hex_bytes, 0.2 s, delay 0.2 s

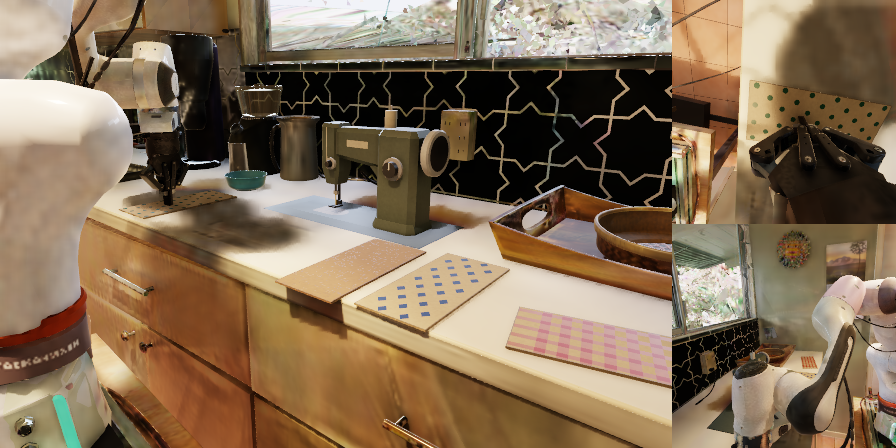R -396 277 1097, -3 100 3, 52 -2 86, 0. Camera 293, 0 29 96, 100 0 0

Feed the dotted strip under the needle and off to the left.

93080C8027FA7FF809FFF
